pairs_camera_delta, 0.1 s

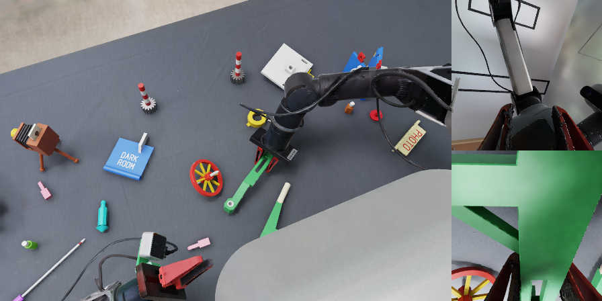R 92 36 799, -24 67 70, 81 53 -23, 24. L -38 180 501, 84 -51 -17, -42 -44 -79, 30. Camera 783, 0 -41 -91

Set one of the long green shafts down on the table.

R: position x=-1 y=+7 z=+11 rotation rx=-0.3 ry=-0.5 rz=+0.6 grip=-24 | L: position x=+0 y=+0 z=+0 grip=+1
